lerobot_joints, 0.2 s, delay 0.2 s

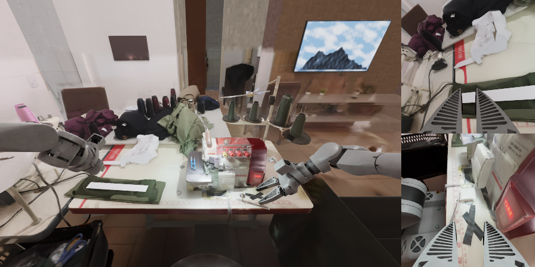R joints -6 -60 -97 -62 42 13 59, 383 -246 18, 9 63 -77, 99 -15 0, 62. L joints -63 82 158 -116 -94 33 42, 424 483 157, 60 31 -73, -8 -89 -44, 29. Base. Camera -117 26 645, 86 0 -51, 0 -100 -1
{"right_j1.pos": -5.8, "right_j2.pos": -60.3, "right_j3.pos": -97.4, "right_j4.pos": -62.2, "right_j5.pos": 41.8, "right_j6.pos": 13.0, "right_j7.pos": 58.6, "right_grip.pos": 52, "left_j1.pos": -62.7, "left_j2.pos": 81.9, "left_j3.pos": 158.2, "left_j4.pos": -116.4, "left_j5.pos": -93.9, "left_j6.pos": 32.5, "left_j7.pos": 42.4, "left_grip.pos": 24, "forward.pos": 0.0, "left.pos": 0.0, "turn_left.pos": 0.0}

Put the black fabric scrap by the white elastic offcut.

{"right_j1.pos": -5.7, "right_j2.pos": -60.3, "right_j3.pos": -97.4, "right_j4.pos": -62.3, "right_j5.pos": 41.8, "right_j6.pos": 13.0, "right_j7.pos": 58.5, "right_grip.pos": 42, "left_j1.pos": -62.7, "left_j2.pos": 81.9, "left_j3.pos": 158.2, "left_j4.pos": -116.4, "left_j5.pos": -93.9, "left_j6.pos": 32.5, "left_j7.pos": 42.4, "left_grip.pos": 25, "forward.pos": -0.3, "left.pos": 0.1, "turn_left.pos": 0.0}
